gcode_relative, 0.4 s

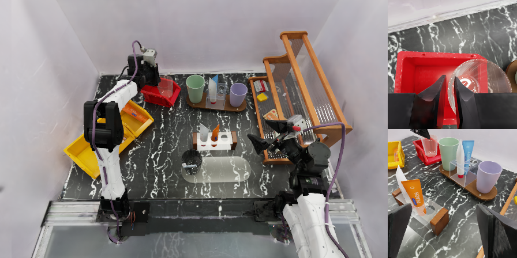R 245 -214 227, 80 60 5, 60 -80 -1, 90. L 597 200 126, 80 -32 -51, -30 -95 13, 7. Camera -123 11 849, 51 2 -86, 0 -100 -2

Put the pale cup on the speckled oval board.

T1 G91 G1 X0.0 Y0.0 Z0.0 A0.0 B0.0 C0.0 S90.0
T2 G91 G1 X-27.0 Y5.6 Z52.0 A0.2 B0.6 C-0.4 S0.0
